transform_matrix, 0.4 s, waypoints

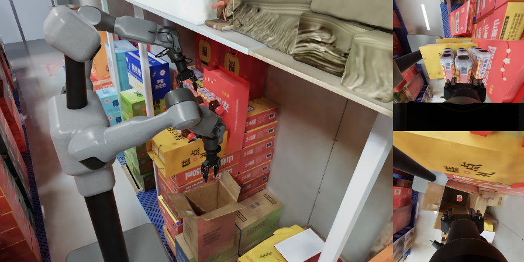R 492 -160 477, 0 0 -100, 96 29 0, 62. L 518 109 793, 18 -36 -92, 98 8 16, 56. Camera -7 -1054 1428, 36 75 -55, 90 -43 0
right matrix: -0.294 0.956 0.001 0.492 0.956 0.294 0.003 -0.160 0.003 0.002 -1.000 0.477; gripper: 0.062
left matrix: -0.012 0.984 0.178 0.518 0.930 0.076 -0.361 0.109 -0.369 0.161 -0.916 0.793; gripper: 0.056

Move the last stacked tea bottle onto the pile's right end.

right matrix: -0.294 0.956 0.003 0.492 0.956 0.294 0.004 -0.160 0.003 0.004 -1.000 0.477
left matrix: -0.042 0.992 0.118 0.533 0.930 0.082 -0.359 0.110 -0.365 0.095 -0.926 0.774; gripper: 0.038
